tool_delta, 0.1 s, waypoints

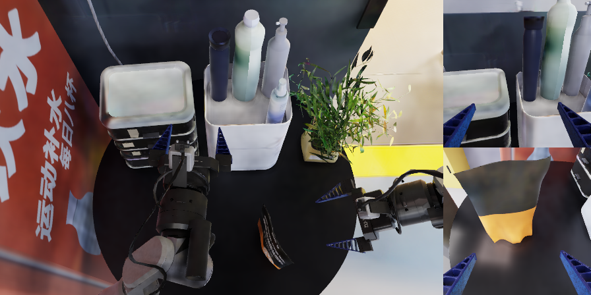R 245 889 180, -86 49 -12, -14 0 99, 103. L -60 712 342, 8 10 99, 100 -1 -8, 103. Camera 1059, 0 92 39, 100 0 0

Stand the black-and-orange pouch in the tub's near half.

R498499498499500501501 L501500500500500500501
